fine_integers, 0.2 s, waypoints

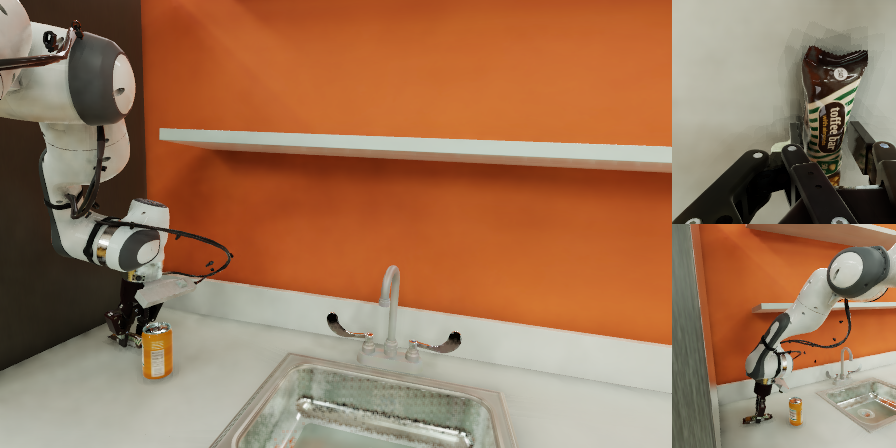R 619 319 17, 4 22 -97, -98 19 0, 38. Camera -87 -352 453, 96 25 -16, 26 -97 5
61938,31894,1690,-18885,22795,2163,3830

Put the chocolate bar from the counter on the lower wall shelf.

61853,31753,1680,-18966,22957,2035,38
